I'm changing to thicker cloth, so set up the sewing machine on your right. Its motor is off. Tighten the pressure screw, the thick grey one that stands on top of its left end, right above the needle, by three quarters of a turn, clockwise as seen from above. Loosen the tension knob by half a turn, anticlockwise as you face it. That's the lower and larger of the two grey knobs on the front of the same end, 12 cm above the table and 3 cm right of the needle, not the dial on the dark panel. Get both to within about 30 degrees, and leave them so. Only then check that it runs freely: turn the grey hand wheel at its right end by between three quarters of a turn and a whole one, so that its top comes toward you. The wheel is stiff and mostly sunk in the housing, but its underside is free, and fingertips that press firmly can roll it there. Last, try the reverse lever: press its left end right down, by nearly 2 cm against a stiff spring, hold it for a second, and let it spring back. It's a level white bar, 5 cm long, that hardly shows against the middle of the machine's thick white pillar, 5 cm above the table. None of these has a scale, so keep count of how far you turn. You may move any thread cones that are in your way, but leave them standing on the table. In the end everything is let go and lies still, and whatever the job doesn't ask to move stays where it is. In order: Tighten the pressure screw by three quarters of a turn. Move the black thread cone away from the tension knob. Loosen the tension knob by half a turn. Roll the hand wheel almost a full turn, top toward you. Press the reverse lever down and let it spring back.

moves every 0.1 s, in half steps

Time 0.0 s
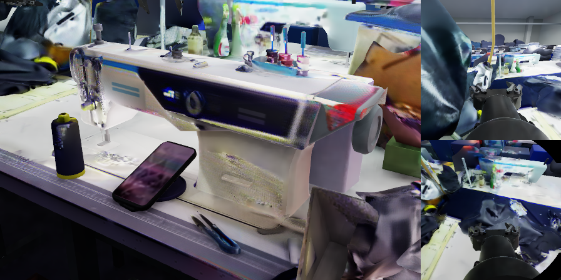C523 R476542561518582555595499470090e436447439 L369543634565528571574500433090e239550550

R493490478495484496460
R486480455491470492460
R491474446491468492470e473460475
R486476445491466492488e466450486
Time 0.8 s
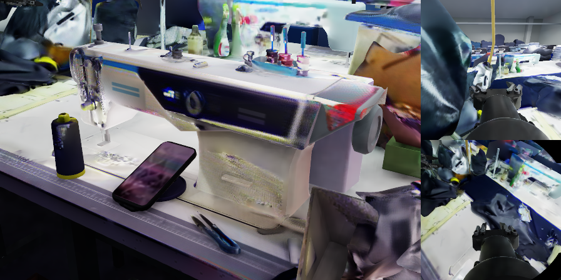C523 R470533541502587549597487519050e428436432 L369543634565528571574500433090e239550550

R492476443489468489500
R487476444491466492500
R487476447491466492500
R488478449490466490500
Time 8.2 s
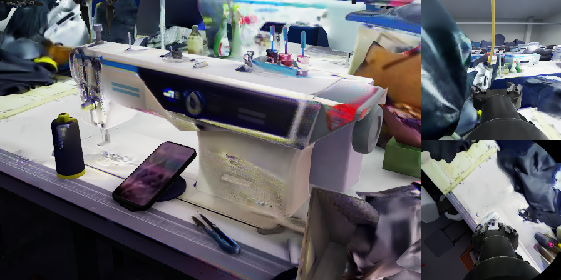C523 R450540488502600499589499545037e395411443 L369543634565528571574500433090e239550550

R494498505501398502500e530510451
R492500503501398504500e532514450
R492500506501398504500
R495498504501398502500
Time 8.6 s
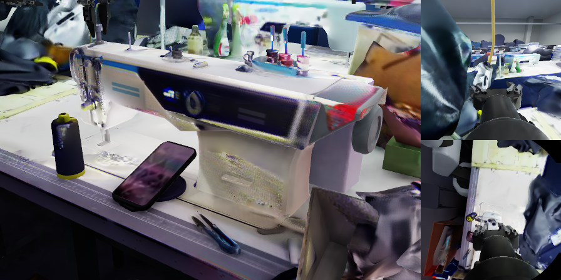C523 R450540488501600499531500595037e400414434 L369543634565528571574500433090e239550550

R496498505501398502500
R495498504501398502500
R494498505502398503500e564554410
R492500506502444503463e555548427
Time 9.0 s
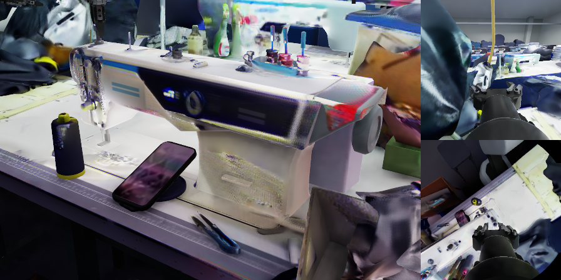C523 R450540488500600499462501592032e408420423 L369543634565528571574500433090e239550550

R493500511504488502463
R498496504502500499475
R500498500500500500483
R500498500500500500482e515518481
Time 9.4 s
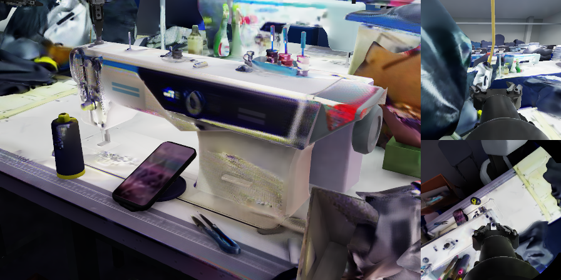C523 R449540488500600500459500591019e410422420 L369543634565528571574500433090e239550550

R500498500500500500482e515518481
R501498502500544500490
R501498502500590500490
R500498500499602498490e469472539
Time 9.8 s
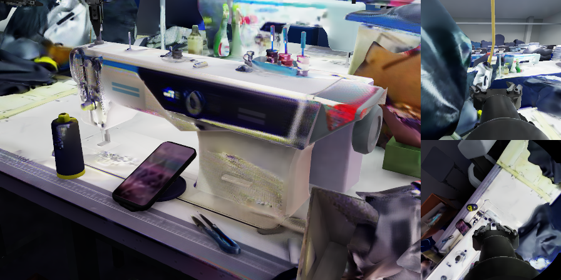C523 R449540488500600500502500600019e407419424 L369543634565528571574500433090e239550550

R500498500499602498490e479482529
R500498500500602500490
R500498500501602502490
R500498500501604502490
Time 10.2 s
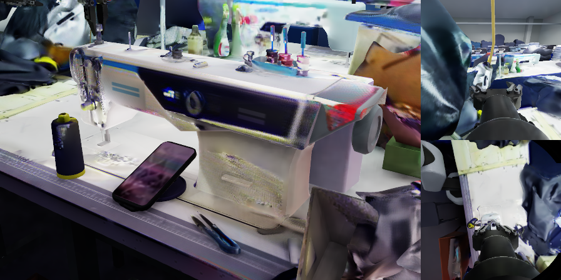C523 R449540488501600501572499570019e403415430 L369543634565528571574500433090e239550550

R500498500498604501490
R500498500498602501490
R500498500501602502490
R498498501501602502490e464480551
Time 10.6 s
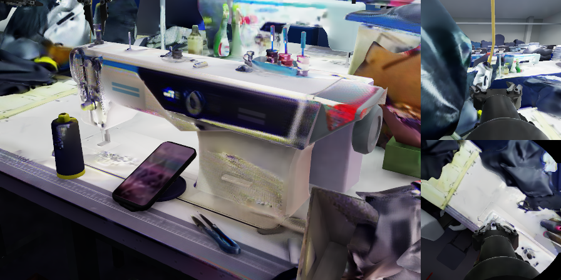C523 R449540488501600500600499499019e400414435 L369543634565528571574500433090e239550550

R498498501501602502490e419468624
R499498498498558501490
R499498498498518501490e482496532
hold
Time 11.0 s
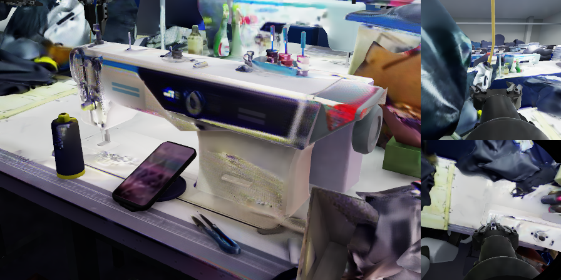C523 R449540488501600499594498465019e391410449 L369543634565528571574500433090e239550550

hold
hold
hold
R498498501501502502523
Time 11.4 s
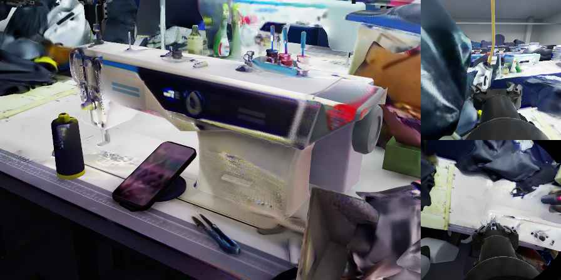C523 R450540488501600499593499464020e390410449 L369543634565528571574500433090e239550550

R498498501501500502523
R495472496504496502540e466490511
R485448491507492502538e448484502
R490460467509484498526
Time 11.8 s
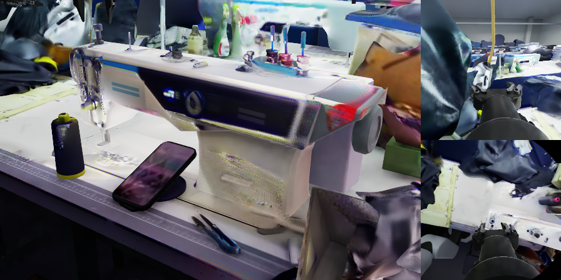C523 R450533486502600502595499469065e384408447 L369543634565528571574500433090e239550550

R480488455516476501512
R467506445518474504500
R466510443520472502500e488500403
R466516443520472502500
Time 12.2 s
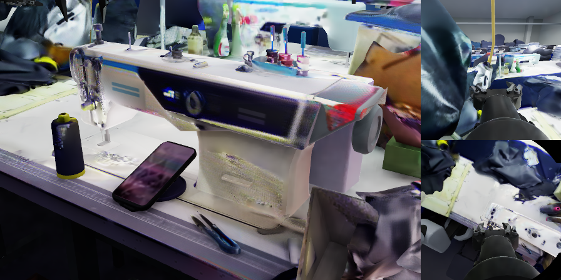C523 R446533474501599514599500489072e381407429 L369543634565528571574500433090e239550550

R469520443518472504500
R472534448518474504500
R478546452518478504500e520526418
R480538468511486504500e517522444
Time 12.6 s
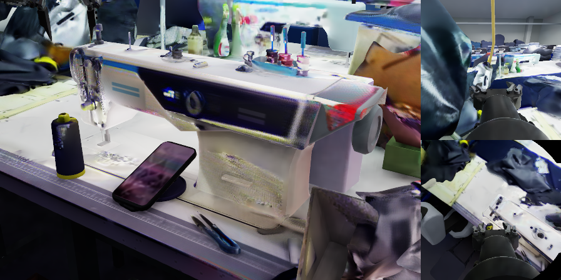C523 R443539463497597525600501507072e383411412 L369543634565528571574500433090e239550550

R485540474510486503500
R488550469511482501500
R486554468511486504500
R488532484507492502500
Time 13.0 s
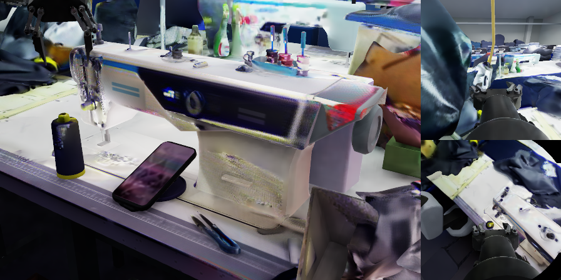C523 R442548456494595530598501518072e388416405 L369543634565528571574500433090e239550550

R489524489506494501500
R490526487506490501500
R489528486507492502500
R493522491507494502500
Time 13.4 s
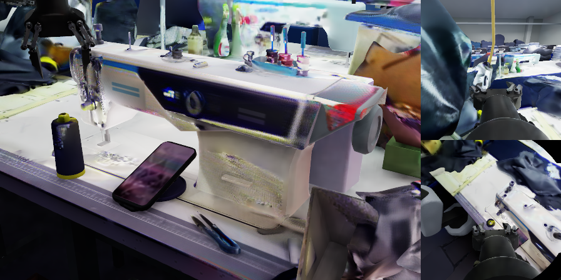C523 R441553453492594533597500523072e390418402 L369543634565528571574500433090e239550550

R492518493504496502500
R495514496503496500500
R493512498504494502500
R493512498504496502500
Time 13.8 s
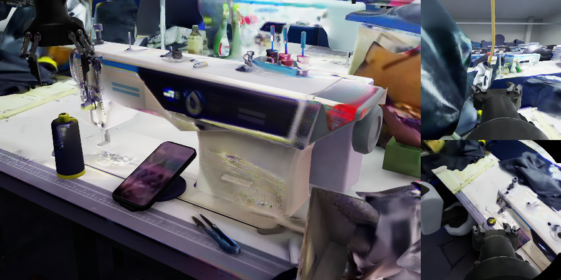C523 R441556451491593535597499526072e392419400 L369543634565528571574500433090e239550550

R495512496504496502500
R493510498
R496506501
R495502504
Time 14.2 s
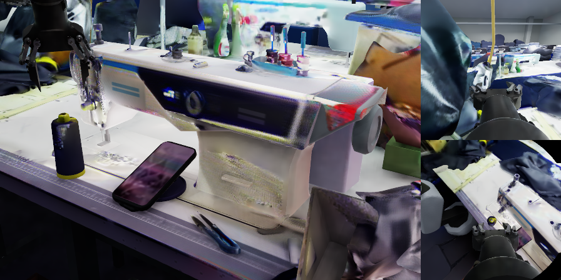C523 R441557450491593536596499527072e393420399 L369543634565528571574500433090e239550550

R495502506
R495502506
R495500506
R494500505
R494500505
R495502504
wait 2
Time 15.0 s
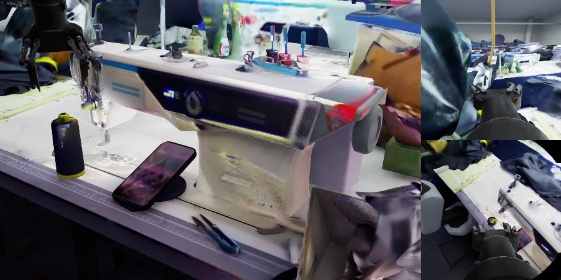C523 R440557450490593536596500527072e394421399 L369543634565528571574500433090e239550550

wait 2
R497514502
R492528503
R490530503
R492522499
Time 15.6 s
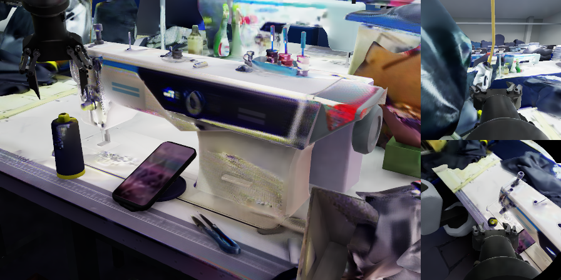C523 R439562451490593536596499527072e396422399 L369543634565528571574500433090e239550550

R496518501
R497516502
R497516502
R498516504
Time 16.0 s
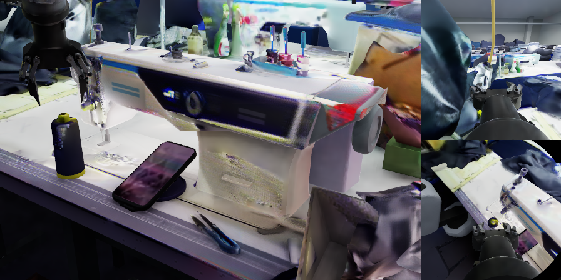C523 R438565452490593536596500527072e399423399 L369543634565528571574500433090e239550550

R498514504
R500512503
R500508500
hold
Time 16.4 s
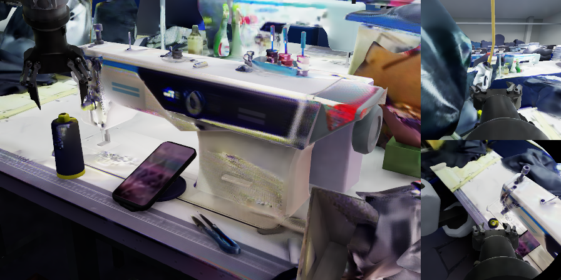C523 R438567453490593536596500527072e401424399 L369543634565528571574500433090e239550550

hold
hold
R500500497499500498460
R502500499499500498460
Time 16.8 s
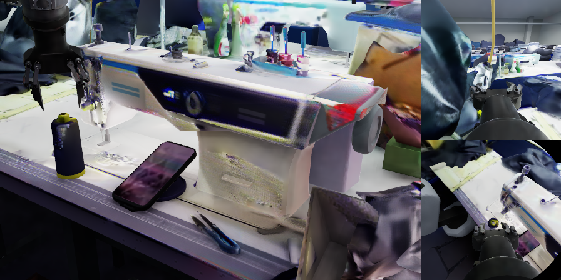C523 R438567453490593536596500527052e401424399 L369543634565528571574500433090e239550550

R502498499500500500460
R502498499500500500460
R502500499500500500469
R500500500500500500484
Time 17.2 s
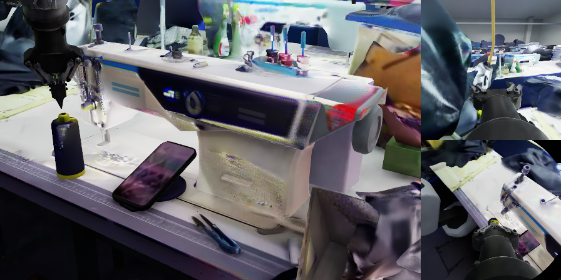C523 R438567453490593536596500527000e400424399 L369543634565528571574500433090e239550550

R492484509
R482466516
R466472534
R451488548
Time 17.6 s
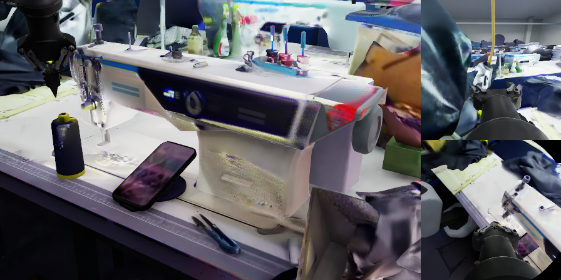C523 R434562457491593536596499527000e396421400 L369543634565528571574500433090e239550550

R453496544
R452498542
R448500548
R444502548
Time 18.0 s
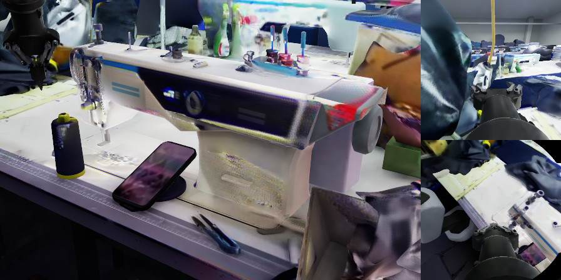C523 R424562466491593536596499527000e395420401 L369543634565528571574500433090e239550550

R450502544
R455502537
R463502531
R471504525e508496514
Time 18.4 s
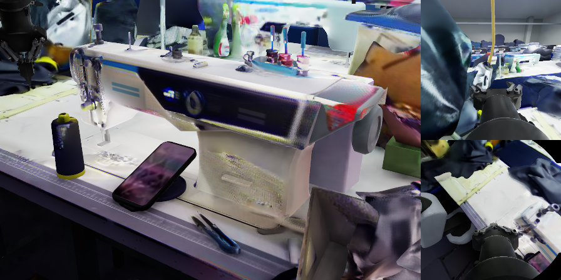C523 R417563473491593536596499527000e395420402 L369543634565528571574500433090e239550550

R479502516e507496512
R483506511
R487510510
R486512511
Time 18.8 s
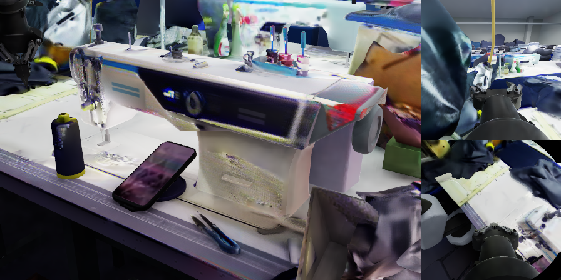C523 R414564475491593536596499527000e397420403 L369543634565528571574500433090e239550550

R489508509
R494510505
R497514502
R497516500
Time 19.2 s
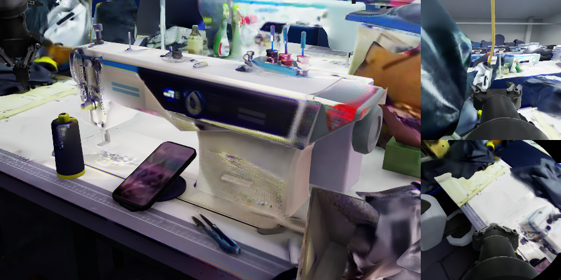C523 R413566476490593536596499527000e400421404 L369543634565528571574500433090e239550550

R497508500
hold
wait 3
R517498477500500500540
R536496455500500500540
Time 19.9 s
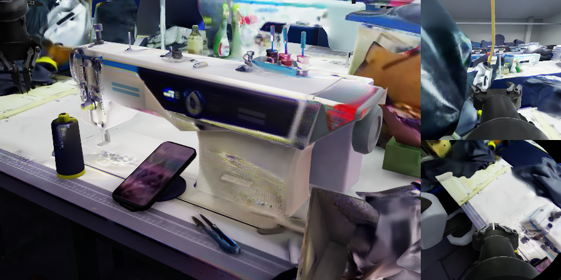C523 R415567473489593536596500528018e400421404 L369543634565528571574500433090e239550550

R544496453499502498540
R544496453499502498540
R548496448500500500537
R546498454500502500525
